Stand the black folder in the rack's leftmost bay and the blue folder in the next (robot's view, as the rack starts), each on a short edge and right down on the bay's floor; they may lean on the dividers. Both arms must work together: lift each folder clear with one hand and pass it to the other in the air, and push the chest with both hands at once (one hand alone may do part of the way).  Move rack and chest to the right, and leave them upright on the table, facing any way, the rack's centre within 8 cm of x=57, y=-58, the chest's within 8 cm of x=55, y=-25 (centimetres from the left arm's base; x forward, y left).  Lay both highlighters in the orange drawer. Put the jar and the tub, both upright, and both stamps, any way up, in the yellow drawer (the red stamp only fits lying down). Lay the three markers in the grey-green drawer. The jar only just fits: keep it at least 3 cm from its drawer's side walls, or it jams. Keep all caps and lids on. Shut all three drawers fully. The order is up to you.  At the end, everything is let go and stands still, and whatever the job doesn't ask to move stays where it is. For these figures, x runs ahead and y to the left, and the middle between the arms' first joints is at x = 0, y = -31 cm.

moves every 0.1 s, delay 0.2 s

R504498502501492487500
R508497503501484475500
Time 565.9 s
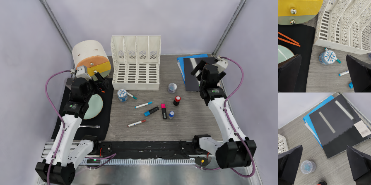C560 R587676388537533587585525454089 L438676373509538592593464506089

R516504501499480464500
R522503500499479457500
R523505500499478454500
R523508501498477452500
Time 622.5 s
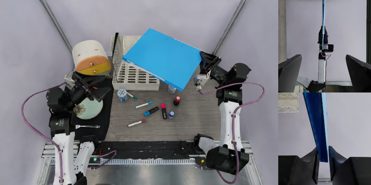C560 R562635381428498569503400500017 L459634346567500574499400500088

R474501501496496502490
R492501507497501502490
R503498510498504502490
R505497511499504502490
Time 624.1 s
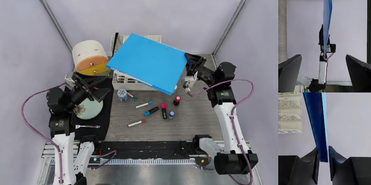C560 R547634379421498562505400503017 L459635345567500574499400500088

L500500523494486502500
L514487527497487502500
L525479529500489501500
L537479531500492500500
L542482533500494500500
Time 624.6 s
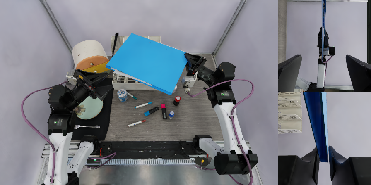C560 R547634379421498562505400503017 L464631347565501576500400501088

L537491539500494500500
L531497542501494500500
L522508540499495501500
L518514534497496502500
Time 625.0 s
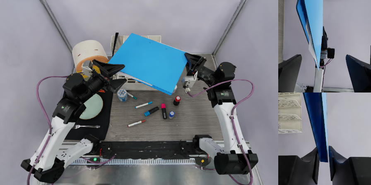C560 R547634379421498562505400503017 L480628355566506575503400505088

L511504518500498500460
L506497509502499499460
L502492502503500498460
L501490501504500498460
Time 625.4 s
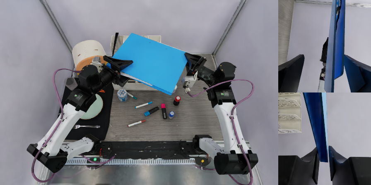C560 R547634379421498562505400503017 L485635365563514576507401512063

L501491500504500498460
L501491500503500498470
L501499500501500500490
L501504500499500500493
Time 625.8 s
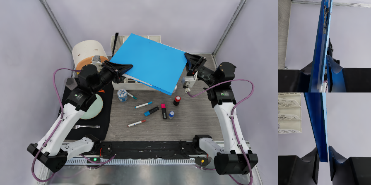C560 R547634379421498561505400503017 L485632366563510577505400508009

L501504500499500500493
L501504500499500500493
L501504500
L501504500
L501504500
L501504500
L501504500
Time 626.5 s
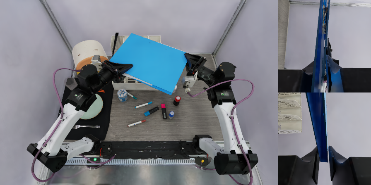C560 R547634379421498561505400504017 L485632366563509577505400507008

L500503500
L501502500
hold
hold
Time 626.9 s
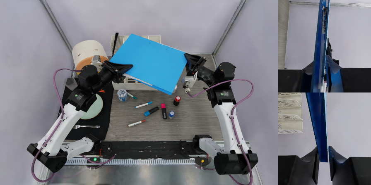C560 R547635379421498561505400504017 L485632366563509577505400507008

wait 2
R500499499500500500540
R500499499500500500540
R500499499500500500539
R500502500498500501506 L499495501
R500503500 L499494500
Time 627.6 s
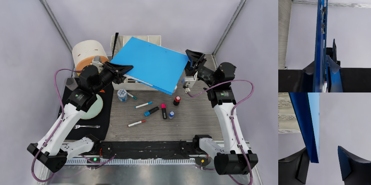C560 R547634379421497561505400502055 L485634366563511577506401510007

R500503500 L499493500
R500503500 L499493500
R500503500 L499493500
R507511485492495503500 L499494500
R514520470486491505500 L499494500
R541526470483502508500 L493502505506494514494
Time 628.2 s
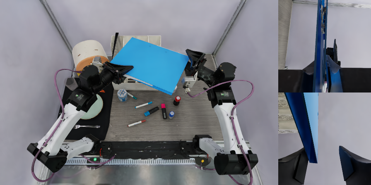C560 R547634378421497561505400502059 L486635366563512577506401510007

R562532477479514511500 L487511510509489527494
R559543492473519515500 L484507511514485537494
R547554503466520520500 L481501510518484540494
R534564511462520524500 L481490508521484540494
